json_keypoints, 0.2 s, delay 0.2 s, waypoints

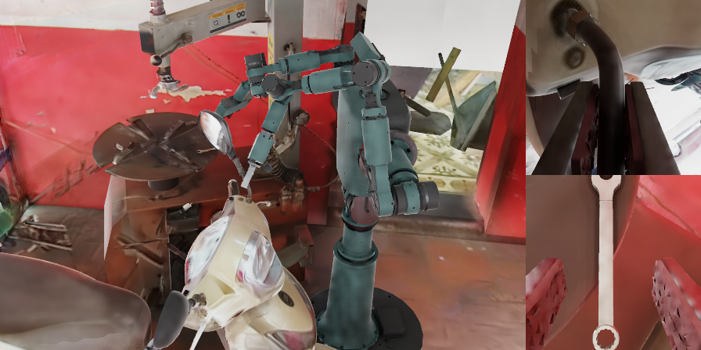R 429 -706 89, 36 -45 -82, -77 -63 0, 36. L 403 183 362, 46 48 -75, 2 84 55, 9. Camera 492 1561 1334, -8 -82 -56, -99 10 0
{"right": {"points": [384.8, -652.6, 187.2, 450.5, -688.3, 89.1, 406.8, -724.1, 89.2]}, "left": {"points": [348.4, 125.2, 451.9, 403.5, 194.9, 369.9, 402.7, 170.6, 353.9]}}

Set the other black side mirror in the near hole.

{"right": {"points": [384.1, -652.1, 185.9, 449.7, -687.6, 87.7, 406.3, -723.3, 87.7]}, "left": {"points": [335.2, 133.1, 450.2, 402.7, 189.0, 367.6, 399.1, 172.9, 356.2]}}
